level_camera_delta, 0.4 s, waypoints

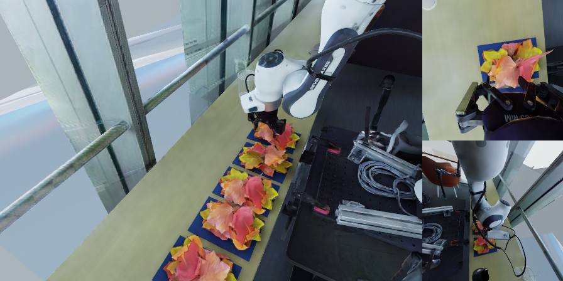R 213 636 737, 14 97 21, 80 1 -60, 79. Camera 682, 0 68 73, 100 0 0

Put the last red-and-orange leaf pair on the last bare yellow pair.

R497499502501500500499
